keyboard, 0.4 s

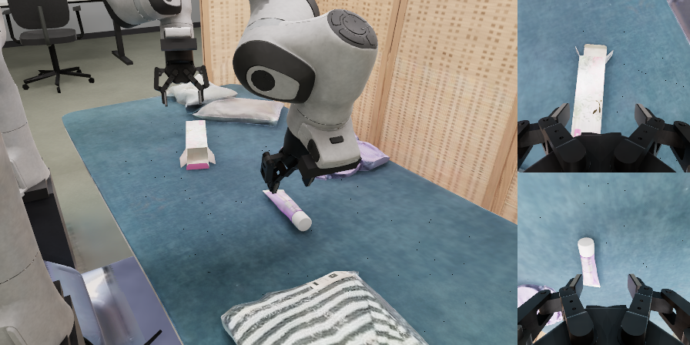R 59 388 651, -17 90 40, -93 -1 -38, 60. L -206 390 1076, 7 92 -40, -98 -1 -21, 85. Camera 517, 0 49 87, 100 0 0

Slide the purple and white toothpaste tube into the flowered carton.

R> d11 f18 w8 i2 e1 j1 L> d8 f18 w6 k2 e1 l1
